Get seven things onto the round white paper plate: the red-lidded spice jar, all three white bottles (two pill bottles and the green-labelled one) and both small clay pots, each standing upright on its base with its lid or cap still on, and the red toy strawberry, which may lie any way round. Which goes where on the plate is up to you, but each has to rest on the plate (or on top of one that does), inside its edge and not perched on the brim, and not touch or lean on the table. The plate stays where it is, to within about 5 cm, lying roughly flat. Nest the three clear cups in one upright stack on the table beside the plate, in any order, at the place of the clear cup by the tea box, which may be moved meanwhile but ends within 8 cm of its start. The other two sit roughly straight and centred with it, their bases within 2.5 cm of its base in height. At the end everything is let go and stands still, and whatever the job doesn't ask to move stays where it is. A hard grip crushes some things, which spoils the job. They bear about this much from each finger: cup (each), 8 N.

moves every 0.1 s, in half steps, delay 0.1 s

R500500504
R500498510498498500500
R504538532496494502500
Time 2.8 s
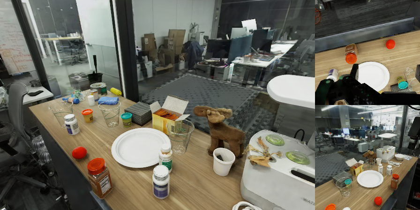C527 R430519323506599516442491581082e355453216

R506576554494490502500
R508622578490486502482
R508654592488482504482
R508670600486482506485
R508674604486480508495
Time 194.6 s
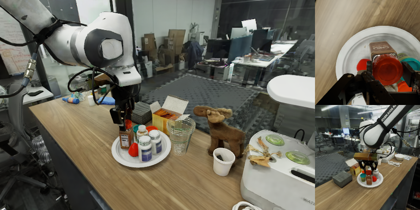C527 R473577371498600498524502597043e422450285

R504506504
R504506504
R502504504
R502504504
R500504502
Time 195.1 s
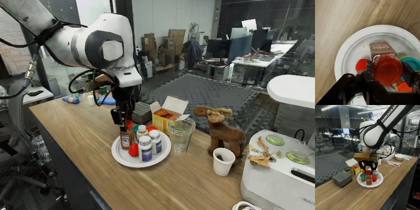C527 R474578372498600499524501597043e422450285

R498504500
hold
hold
hold
hold
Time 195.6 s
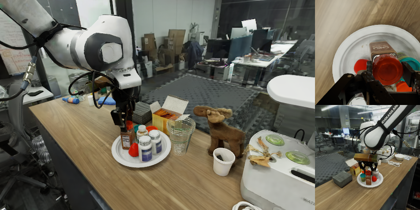C527 R474579372499600500525500597043e422450285

hold
R500498498500500498515
R500496498500500498515
R500490498500500500515
R498484498498500500509
R498456496
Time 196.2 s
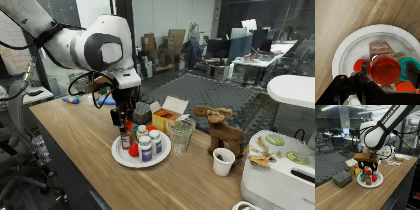C527 R474578372500600500525500597058e422450285

R498430496
R502410492
R504396492
R520400488498500504523
R534408484498498506523
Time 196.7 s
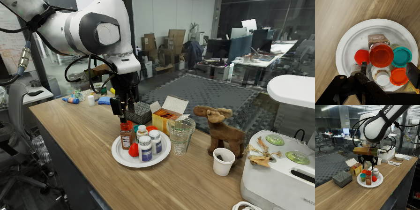C527 R476567372503600500525499597060e418447282

R552416476500498508521
R566420474500498510512
R564428476500496510500
R556436480500496510500
R532456490500496510500
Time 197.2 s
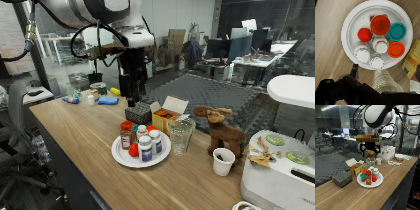C527 R488551368504600500526499597082e416445278

R514472496500496510500
R500486500500496512500
R494494502500496512500
R492496502500496510500
R494498502500496510500
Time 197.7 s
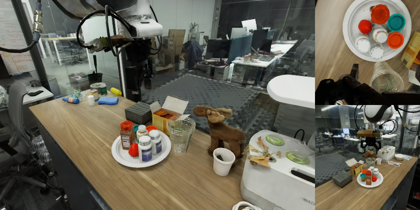C527 R492547366504600500526499597082e417445277

R494498502500496510500
R494498502500496510500
R496498504500496508500
R500500504500498506500
R500504506
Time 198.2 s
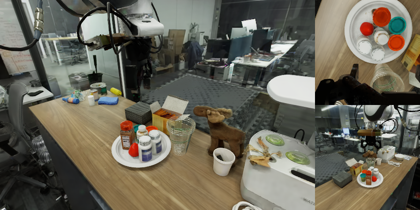C527 R491546366501600500524500597082e417445277

R500504506
R500504504
hold
hold
hold
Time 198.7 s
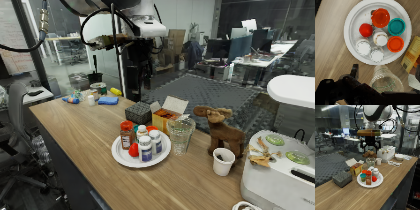C527 R491547367500600500524501597082e418446278

hold
hold
hold
hold
hold
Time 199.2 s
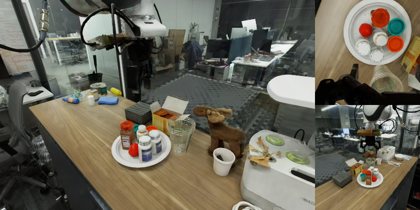C527 R491547367500600500524500597082e418446278

hold
hold
hold
hold
hold
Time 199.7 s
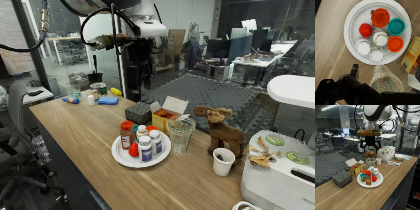C527 R491547367500600500524500597082e418446278

hold
hold
hold
hold
hold
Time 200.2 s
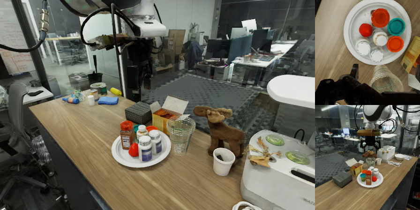C527 R491547367500600500524500597082e418446278

done
